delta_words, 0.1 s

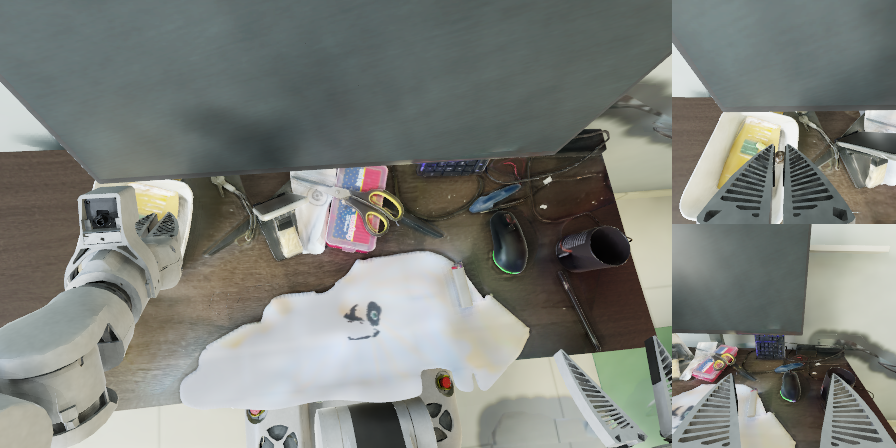R 414 541 6, -12 36 93, 99 -1 13, 119. L -189 619 188, -6 80 59, 99 0 11, 12. Camera 772, 10 95 30, 99 -11 0

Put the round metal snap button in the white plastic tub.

R close 1 L left 37 down 11 away 9 tipnear 1 ccw 1 close 5
